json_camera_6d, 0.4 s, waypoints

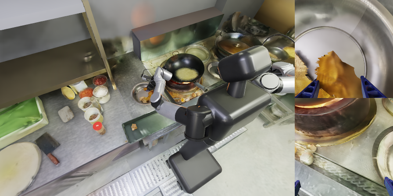R 766 -203 1159, -69 -5 72, 54 -70 46, 103. L 2 -87 1219, -46 32 83, 40 -76 52, 51. Camera 1048, 0 -55 -84
{"right": {"position": [0.766, -0.203, 1.159], "rotation": [-0.482, -0.710, -0.513, 0.541, -0.702, 0.463], "gripper": 0.103}, "left": {"position": [0.002, -0.087, 1.219], "rotation": [-0.792, -0.570, -0.219, 0.401, -0.756, 0.517], "gripper": 0.051}}

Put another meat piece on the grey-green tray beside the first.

{"right": {"position": [0.766, -0.203, 1.159], "rotation": [-0.482, -0.710, -0.513, 0.541, -0.702, 0.463], "gripper": 0.103}, "left": {"position": [-0.107, -0.014, 1.133], "rotation": [-0.694, -0.711, -0.117, 0.604, -0.663, 0.442], "gripper": 0.032}}
